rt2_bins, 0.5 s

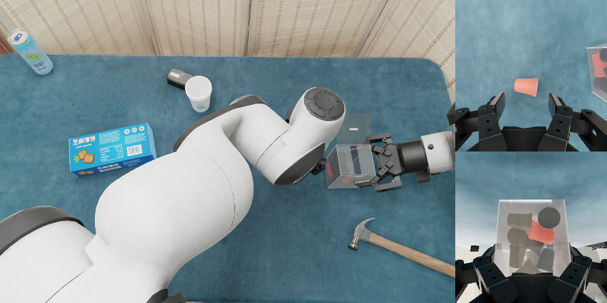R 545 -338 61, -5 86 -50, -100 -6 0, 78. L 531 -172 61, 0 0 -100, -20 -98 0, 56. Camera 245 -27 865, 38 2 -93, 4 -100 0

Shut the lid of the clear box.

0 133 96 133 128 128 130 0 130 127 103 127 128 125 88
